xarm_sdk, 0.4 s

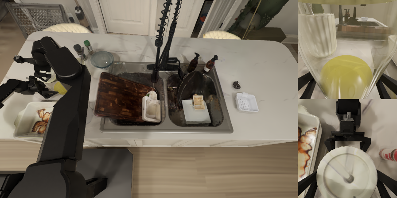R 633 148 184, -11 42 -90, 97 24 0, 93. L 629 161 57, 20 -97 -12, -98 -20 0, 95. Base. Camera 190 -409 792, 44 -3 -90, 0 -100 4
right.set_servo_cartesian([633.3, 148.3, 184.0, -179.7, -25.7, 103.8])
right.set_gripper_position(787)
left.set_servo_cartesian([628.7, 160.7, 57.1, -179.0, -82.9, -79.6])
left.set_gripper_position(807)
base.move(0.0, 0.0, 0.0)

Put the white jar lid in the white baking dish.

right.set_servo_cartesian([623.9, 159.8, 201.5, -179.7, -26.0, 103.4])
right.set_gripper_position(506)
left.set_servo_cartesian([629.1, 162.7, 55.6, -180.5, -82.7, -77.9])
left.set_gripper_position(850)
